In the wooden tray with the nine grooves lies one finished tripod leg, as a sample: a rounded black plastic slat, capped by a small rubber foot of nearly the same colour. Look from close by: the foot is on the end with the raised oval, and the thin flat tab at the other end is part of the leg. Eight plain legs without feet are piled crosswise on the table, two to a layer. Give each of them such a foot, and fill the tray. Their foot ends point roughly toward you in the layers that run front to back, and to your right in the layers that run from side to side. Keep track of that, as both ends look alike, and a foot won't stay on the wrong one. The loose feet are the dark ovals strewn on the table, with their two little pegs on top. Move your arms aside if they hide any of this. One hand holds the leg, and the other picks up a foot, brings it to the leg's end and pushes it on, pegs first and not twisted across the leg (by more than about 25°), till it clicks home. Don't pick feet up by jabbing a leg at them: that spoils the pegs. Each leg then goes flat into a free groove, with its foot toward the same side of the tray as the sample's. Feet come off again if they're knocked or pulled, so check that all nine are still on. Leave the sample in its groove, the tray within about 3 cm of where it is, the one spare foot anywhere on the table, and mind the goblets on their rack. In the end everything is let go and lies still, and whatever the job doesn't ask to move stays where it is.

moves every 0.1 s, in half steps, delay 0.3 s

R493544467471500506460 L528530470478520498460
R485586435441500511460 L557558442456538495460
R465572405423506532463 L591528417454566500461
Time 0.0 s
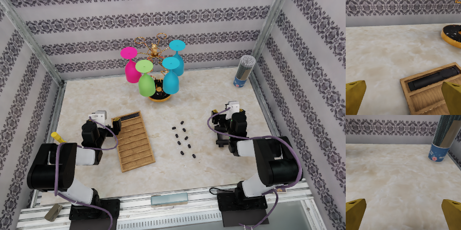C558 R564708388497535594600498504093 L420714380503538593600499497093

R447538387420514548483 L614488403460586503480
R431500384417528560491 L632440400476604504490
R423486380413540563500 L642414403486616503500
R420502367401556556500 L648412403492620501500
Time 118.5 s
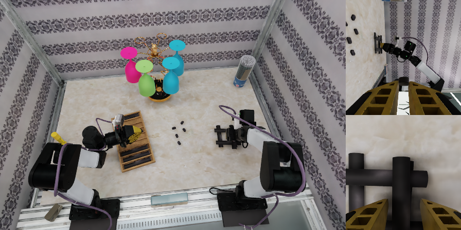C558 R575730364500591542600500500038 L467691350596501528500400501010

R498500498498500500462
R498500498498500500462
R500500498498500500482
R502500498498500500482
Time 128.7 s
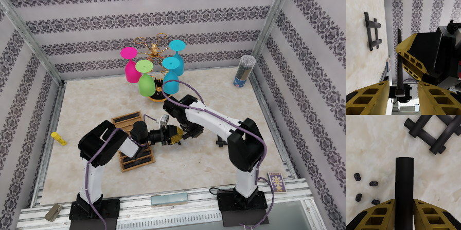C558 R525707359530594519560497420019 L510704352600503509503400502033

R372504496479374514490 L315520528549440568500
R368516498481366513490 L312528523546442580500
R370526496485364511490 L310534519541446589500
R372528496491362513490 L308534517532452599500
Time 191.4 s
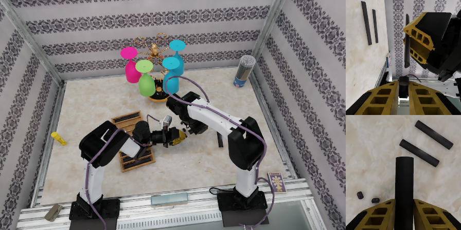C558 R532704362540589522551498414019 L514704349600503502503400503010

R490502495
R490504495
R490504497
R492504497
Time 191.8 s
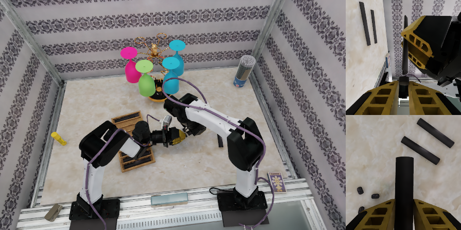C558 R530704361540589523554498416019 L514703349600502502502400501010

R492504497
R492504497
R494504498
R494504498
R494504498
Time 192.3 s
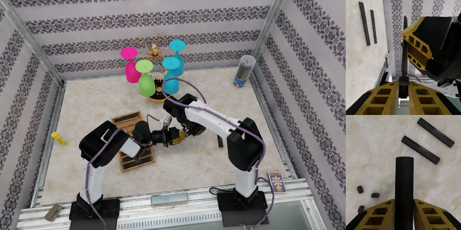C558 R530704361540589524554498416019 L514703349600502502502400501010

R494504498
R494504498
R494504498
R496504500
R496504500
R496504500
R496504500
R462514479489496517490 L503492518502490498500
R429522460482492531490 L507484537504480496500
R400526442473490542490 L508474555507472492500
R376530424464488553490 L510466571509464491500
R377530426466488551490 L511466569509464491500
R379530426466488551490 L511466569509464491500
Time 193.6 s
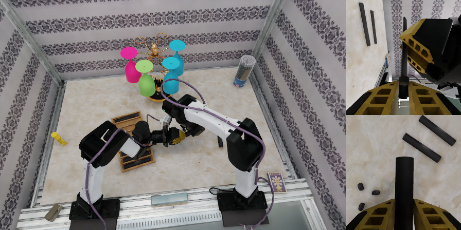C558 R528704361539589524555498417019 L514703350600502502502400501010

R381528427464488551490 L511466569509464491500
R381528427466488551490 L511466569509464491500
R422522452475492534490 L506478547506476494500
R462514477487496517490 L504488526504486496500
R477510486491498511490 L503492516502490498500
R490506495496500506490 L501496508502496498500
R488506495496500506490 L501496508
R489506493496500506490 L501496508
R489506493496500506490 L501496508
R489506493496500506490 L501496510
R489506493496500506490 L501496508
R489506493496500506490 L501496508
R489506493496500506490 L501496508
R488506495496500506490 L501496508
R488506495496500506490 L501496508
R488506495496500506490 L501496508
R488506495496500506490 L501496508
R488506495496500506490 L501496508
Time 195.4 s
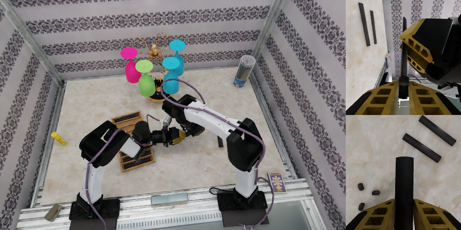C558 R528704361539589524555498417019 L514703350600501502501400501010

R488506495496500506490 L501496508
R488506495496500506490 L501496508500496500525
R488506495496500506490 L501496508500496500525
R490506495496500506490 L501492508502496498516
R515496511504502494490 L498496496
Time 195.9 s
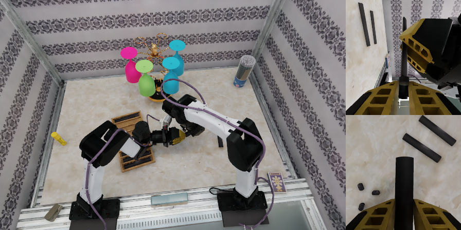C558 R528704360539589524555498417019 L514703350600501502501400501014

R521496514505502492490 L499496492
R521496512505502492490 L499496492
R521496512505502492490 L495494490
R521496514507500492490 L489492487502506498500
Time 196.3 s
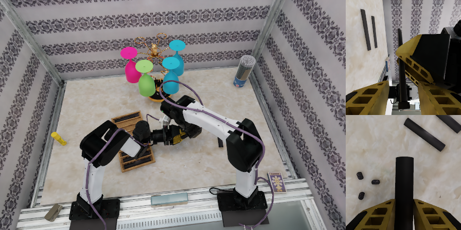C558 R524705358532592520556499417019 L515703352600501506501400501034

R527496512504500494490 L477498490500504500500
R535498511504498496490 L464502493498500502500
R517500507498480500490 L436510501501488508500
R496498504492462501490 L409516511503474516500
R445494508485430507490 L366510518520458530500
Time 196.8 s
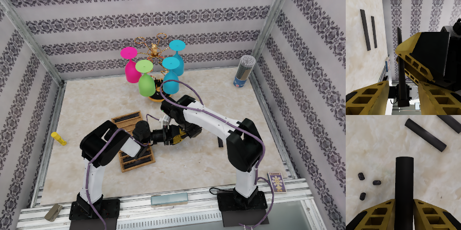C558 R524706359532593521556499417019 L514703352600501506501400501034

R409496509481402509490 L340510522533444543500
R378496517483380511490 L316514522540438557500
R358506517483366509490 L308526519541438569500
R358522515488360505490 L306532517538440581500
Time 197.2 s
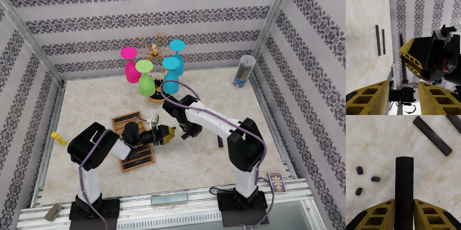C558 R522707360526594520570496429019 L499703354597508522509400497034

R360526515492358505490 L304538513531444589500
R360524515500356506490 L305538511522448598500
R358522517507354509490 L305542507512450603500
R354524517515354511490 L309538507502456608500
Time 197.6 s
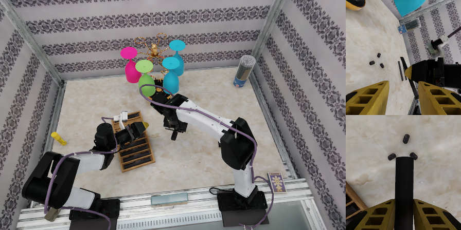C558 R502707361505597522599498484019 L469695361577519560540411477034

R354526515519354514490 L310516513497460610500
R354526515527354514490 L322498518492470606500
R356528515531356516490 L336490517488476601500
R357528513539356519490 L379496509484488581500
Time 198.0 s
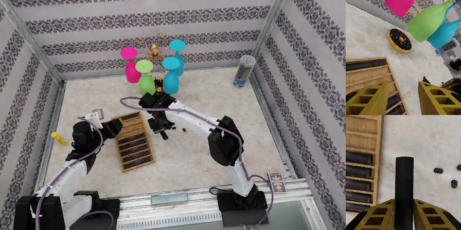C558 R482710363487597519586502551019 L437693367540536584582445485034

R357530513542358521490 L415510503481494561500
R366534516547368520490 L458524493481500537500
R374536518549380520490 L483524489484502519500
R405542513539408517490 L495518488489504507500
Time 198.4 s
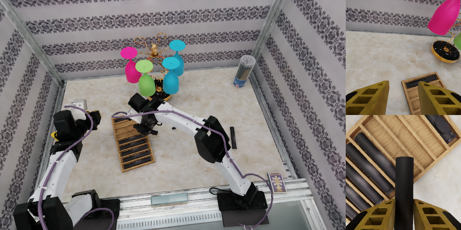C558 R463715365469594514534498594019 L412686372506545589599488499034

R431544509529432512490 L499512492492504503500
R458538503517458509490 L499510492492502499500
R470530502511474509490 L499510492494502500500
R476520500507484509490 L500508494
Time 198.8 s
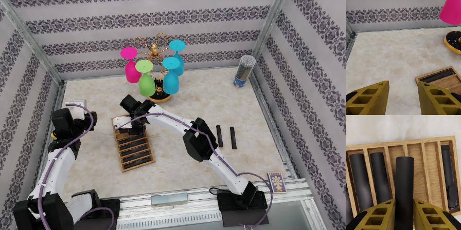C558 R449721367457590510486483597019 L408688372500549587600500500034

R480520498504490506490 L502506496
R486522497502492504490 L504504498
R488524495500494502490
R488524495
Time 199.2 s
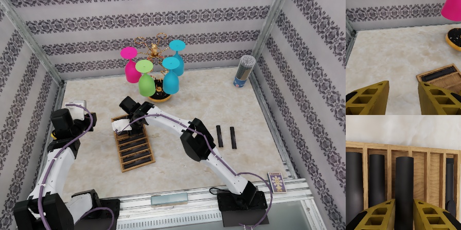C558 R445724368453588508471476593019 L408689371500551586600501500034

R488524495
R488524495
R490522495
R492518495
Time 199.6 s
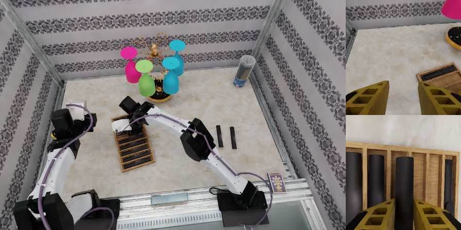C558 R445724368453588508470475592019 L408689371500552585600501500034

R496510496
R500504498
hold
hold
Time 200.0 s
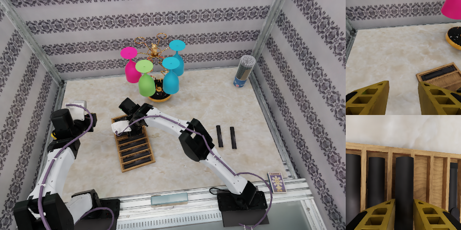C558 R444727367452588507468475592019 L408689371500552585600501499034

hold
hold
hold
hold
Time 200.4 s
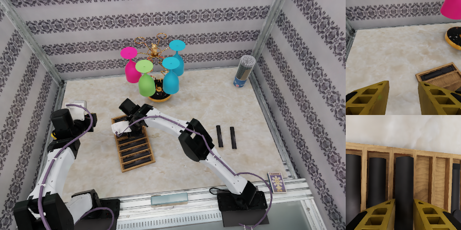C558 R444728367452588507468475592019 L408689371500552585600501499034

R500496502
R500496502
R500496502
R500496502500500502514
R500496502500500502511
R500496502500500500509
hold
R500496502
R500496502
R500496502
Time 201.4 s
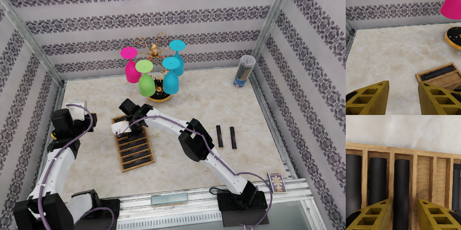C558 R444728367452588507468476592029 L408689371500552585600501499034

R500496502
hold
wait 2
R502504498
R504504498
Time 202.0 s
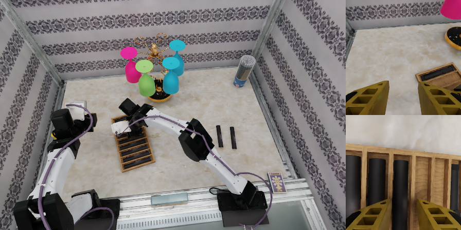C558 R443727367452587507468475591029 L408689371500552585600501499034

R502504500
hold
hold
R500504500
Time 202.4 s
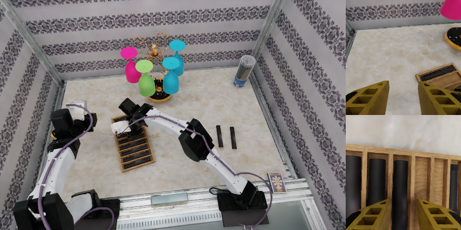C558 R443727367452587507468475591029 L408689371500552586600501499034

R500506500
R502504500
R502504500
hold
hold
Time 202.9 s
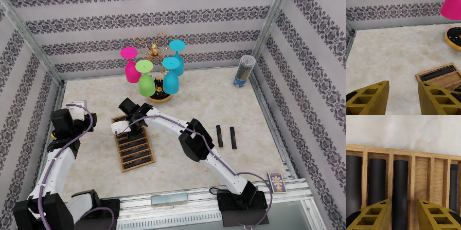C558 R444727367452587507468475591029 L408689371500552586600501499034

R506496496498502498509
R513492493496502494509
R516470497496510496505
R516446505498516498500
R538438505488546497500 L531510484492518495500
R560430503478572494500 L562520471485536489500
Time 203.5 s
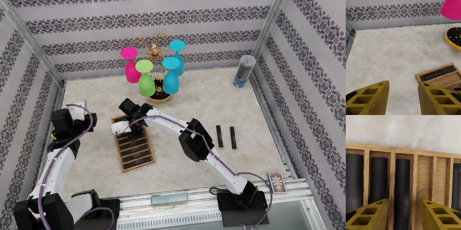C558 R444727366453588506468477592037 L408689371500552586600501499034

R591432497467602491500 L604520454483564493500
R609430496461624491500 L633514438484584497500
R620438505461638491500 L662500430492602501500
R623450512463646491500 L676486426500612502500
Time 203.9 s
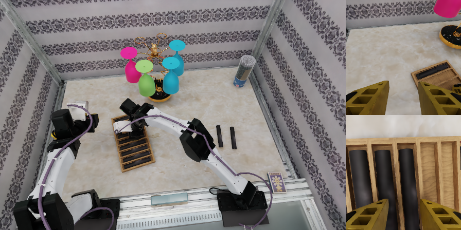C558 R449727364460591506484487598037 L412690370509554584600498491034

R625462514467650489500 L678482426508616501500
R627470512469650488500 L674486425510616497500
R625472514473652488500 L658502428508606495500
R627474516479654488500 L644508431506596494500
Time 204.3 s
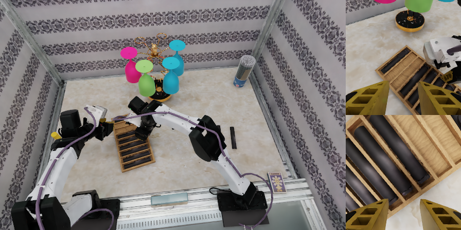C558 R465722363471595507544506590037 L435692363545557569585497447034

R631476520483654487500 L607504442504572494500
R633480522487654485500 L574498456504554494500
R630484526491654485500 L538494471502532494500
R632490524495654484500 L520494477500518496500
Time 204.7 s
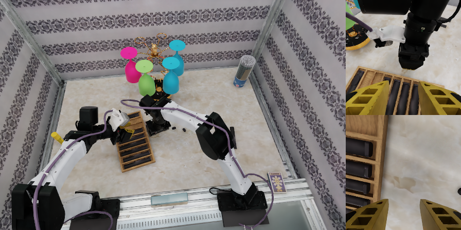C558 R482724366485599507592511538037 L459693355575554539547499412034

R627492524499646482500 L512492481496512498500
R619492523501640482500 L509492483496510498500
R593488517503612484500 L509492483496508498500
R575488510503586486500 L507496483494508498500
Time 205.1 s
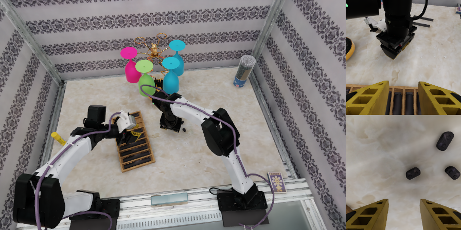C558 R499727371498600505594504467037 L465694353580552529534501406034

R554488496503554486500 L505496484494506498500
R541488489501532488500 L503498488496504500500
R535488487501518488500 L503500492
R533486487499512488500 L500500496
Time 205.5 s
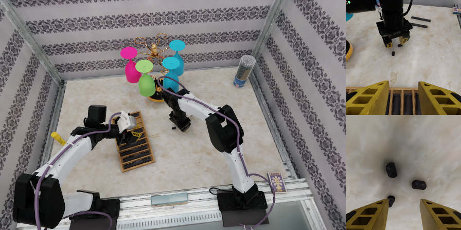C558 R509728376503600504565501424037 L466693352581551527531501405034

R533486487499510488500
R533486487501508488500
R529486490501506490500
R521482494502504494500
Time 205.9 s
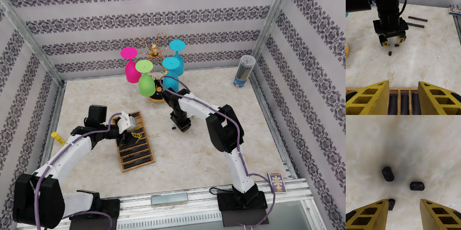C558 R510728376504600504559501419037 L466693350582552525530499404034

R508478503
R502482504
R500494502
hold
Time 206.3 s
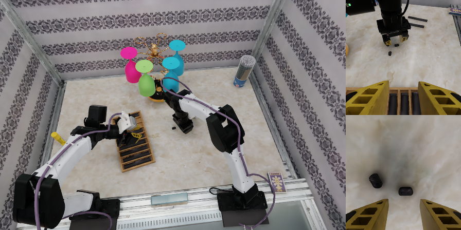C558 R513728374510599503557497418037 L466693350582552525530499404034

R498504500
R498504500
R498504500
R498504500
R498504500
R498504500
R498504500
R498504500
R498504500
R496512504500498502500
R495518508502496502500
R498532504
R502544500500496500500
R500542500
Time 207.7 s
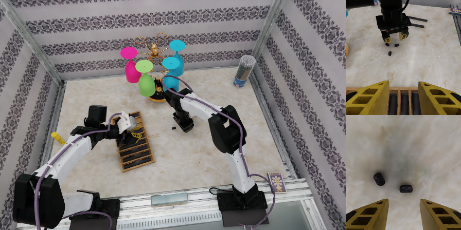C558 R514726374510599505556499417037 L466693350582552525530499404034

R498534506
R495526510
R495522510
R495518510
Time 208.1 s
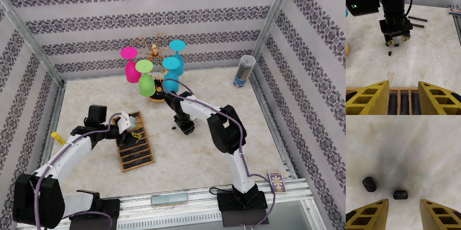C558 R515730373510599503557497418037 L466693350582552525530499404034

R495518508
R496518506
R498518506
R498516504
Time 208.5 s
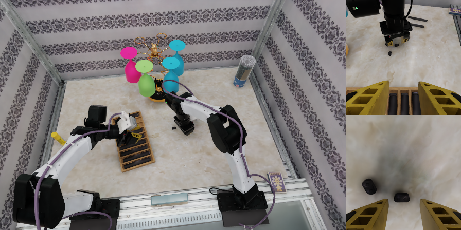C558 R515731373510599505557498418037 L466693350582552525530499404034

R498514502
R500512500
R500508498
hold
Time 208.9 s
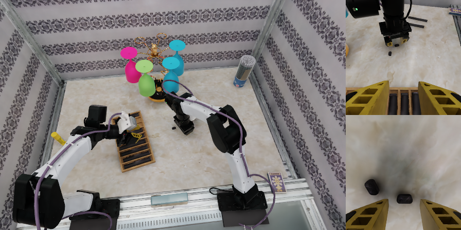C558 R514732374509599506558499418037 L466693350582552525530499404034

hold
hold
R500500500498500500475
R500500500498500500475
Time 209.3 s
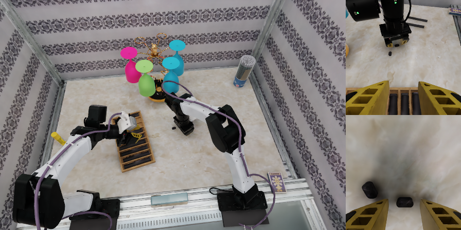C558 R514733374509599505558499419037 L466693350582552525530499404034

R500500500498500500486
R500498500498500500495
R500498500498500500495
R500498500498500500495
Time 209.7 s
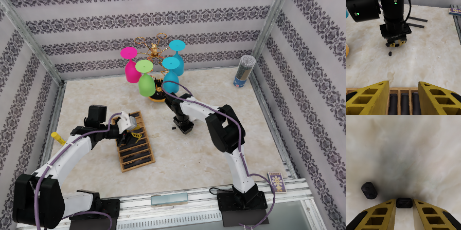C558 R514733374509599505558498419018 L466693350582552525530499404034

R500498500498500500505
hold
R496488498498500502500
R492476495498500506500
R461442511508498527500
R430412525520498550500
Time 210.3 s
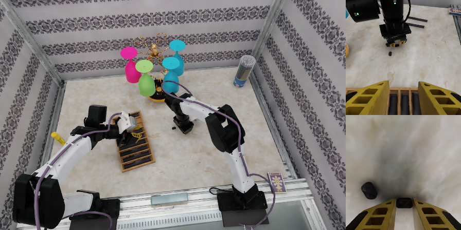C558 R514733374510599504558498419018 L466693350582552525530499404034

R412366521537492585500
R403320514555488615500
R414296491568474632500 L514502503500506498500
R413290487581464643500 L528502506502510498500
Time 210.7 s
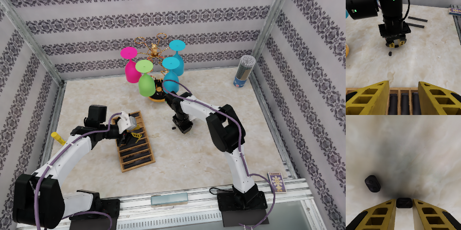C558 R511731374500600504558503419018 L466693350582552525530499404034

R418306473591448640500 L560510509500522498500
R421312462602438634500 L583526511498532500500
R430326450609428621500 L595534513496534502500
R441334433617422616500 L595532511500532500500
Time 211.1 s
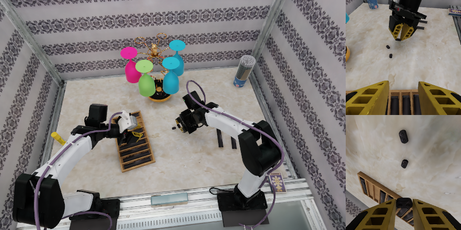C558 R506712368448582524547550427018 L468691351583551524527502404034

R452366426612424601500 L578522506500524500500
R460398421605424591500 L562518501498516500500
R468432427589434573500 L538516497496508500500
R477458430572442556500 L524520496494502502500
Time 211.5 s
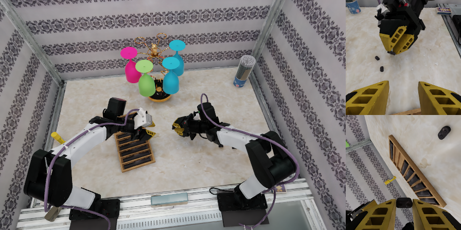C558 R500704363415545528529583452018 L483694353585552510511501401034

R485452439561456545500 L512522499492500501500
R492434453551468536500 L508524499490498503500
R495418467544480528500 L504526498490500503500
R498426476534486521500 L504526498490500503500
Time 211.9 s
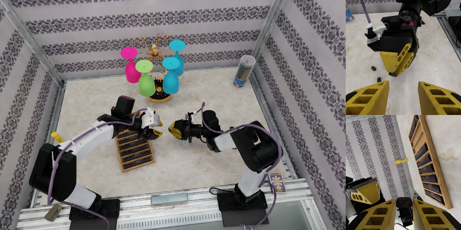C558 R496705358403518515514596477018 L489694353586550506505503400034

R500444478525490516500 L504524498492500503500
R501450482521492514500 L504524498492500503500
R501454482519494514500 L504520498492500501500
R501460484517494511500 L502512498
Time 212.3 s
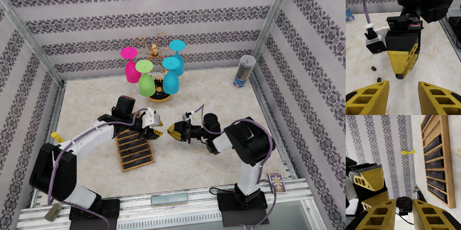C558 R495701356401508509507599489018 L490694353586550506506503400034

R501464488515496509500 L502504498
R500468494513498507500
R500476496510500505500
R500488498506500502500
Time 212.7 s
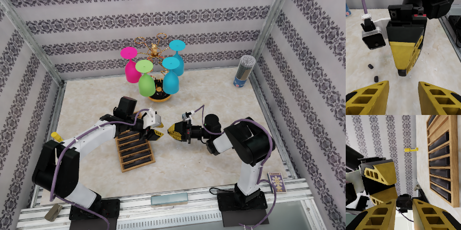C558 R495699354400505506504600492018 L490697353586552505506499400034

hold
hold
R500504502
R498504502
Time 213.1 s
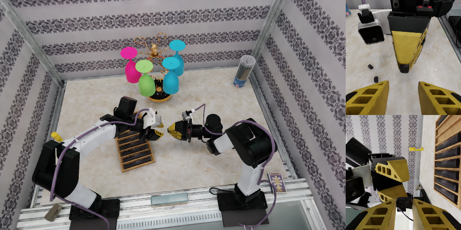C558 R495695353400501506501600498018 L490696353586551505506499400034

R500504502
R500504502
R498504502
R500504502
R500504502
R500504502
R500504502 L504502500502500500500
L510500503
L518502501
L524504502
L522506504
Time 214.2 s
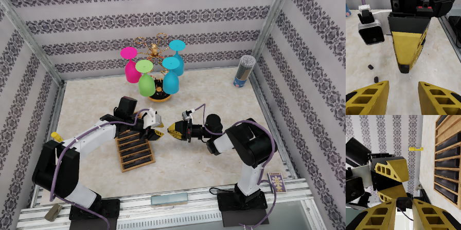C558 R495695353400501506501600498018 L490696353586551505506499400034

L515506507500496502500
L505504510
L501504512
L499504510
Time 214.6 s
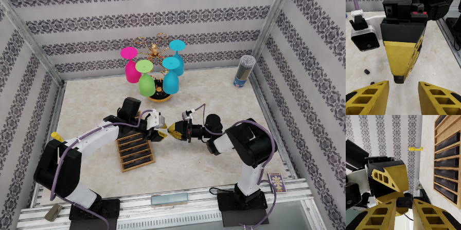C558 R495695353400502506501600497018 L494696352586551503504499400034

L499504510
L499504510
L499504508
L500502506
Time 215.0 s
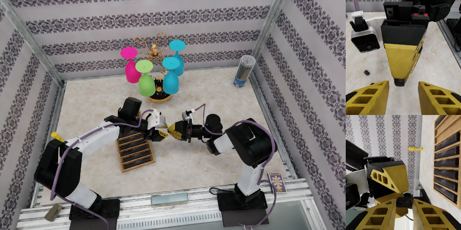C558 R495695353400502506501600497018 L495696352586550503505499400034

L500498504
L500496502
L502496502
L502496502
